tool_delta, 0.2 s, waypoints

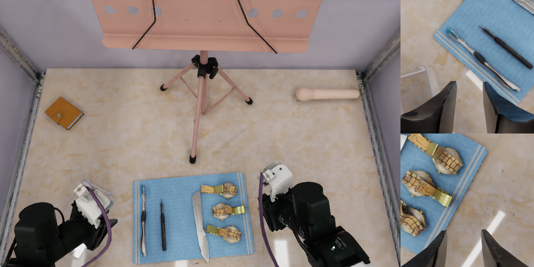R 164 790 135, -43 70 57, 83 5 55, 38. L -221 754 101, 55 59 59, 74 -1 -67, 28. Camera 929, 0 92 38, 100 1 0

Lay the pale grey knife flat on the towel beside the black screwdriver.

R523496486509516485501 L500500500501499500501
